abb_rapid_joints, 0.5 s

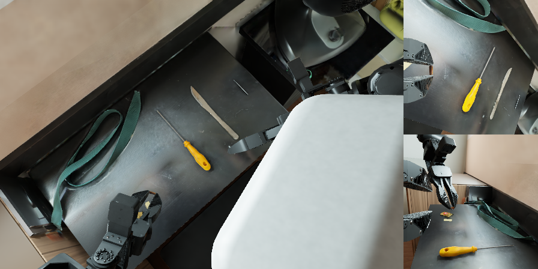R joints 5 -88 54 -134 -115 -1 21, 223 -90 174, 34 88 -32, 0 -34 -94, 33. L joints 78 114 27 -133 65 8 17, 282 123 81, 32 -56 -77, -86 -51 1, 16. Camera 166 58 877, 18 -16 -97, -66 -75 0
T_ROB_R: MoveAbsJ [5.4,-87.7,54.3,-133.7,-115.1,-1.3,21.4], vmax, fine, tool0;
T_ROB_R: g_MoveTo 32.8;
T_ROB_L: MoveAbsJ [77.6,114.0,27.0,-133.0,65.4,7.9,17.1], vmax, fine, tool0;
T_ROB_L: g_MoveTo 16.0;

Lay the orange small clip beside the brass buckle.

T_ROB_R: MoveAbsJ [5.5,-87.8,54.3,-133.7,-115.1,-1.3,21.4], vmax, fine, tool0;
T_ROB_R: g_MoveTo 33.3;
T_ROB_L: MoveAbsJ [73.6,121.8,32.8,-130.2,94.2,21.0,27.9], vmax, fine, tool0;
T_ROB_L: g_MoveTo 1.4;
